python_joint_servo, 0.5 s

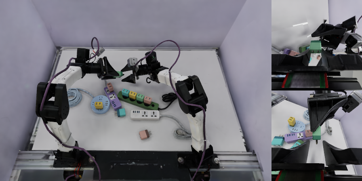R joints 27 128 92 13 -64 -38, 431 77 131, -6 98 -17, 95 11 29, 49. L joints -6 109 79 -17 54 -27, 418 118 151, 31 -85 -43, -20 -50 84, 41. Camera -162 -4 934, 52 1 -85, 1 -100 -1
right.servo_j([0.470, 2.242, 1.603, 0.225, -1.125, -0.671])
right.gripper.move(0.049)
left.servo_j([-0.101, 1.907, 1.373, -0.293, 0.950, -0.474])
left.gripper.move(0.041)

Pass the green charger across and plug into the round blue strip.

right.servo_j([0.416, 2.158, 1.574, 0.161, -1.186, -0.712])
left.servo_j([-0.128, 1.854, 1.633, -0.896, 0.631, -0.272])
left.gripper.move(0.000)
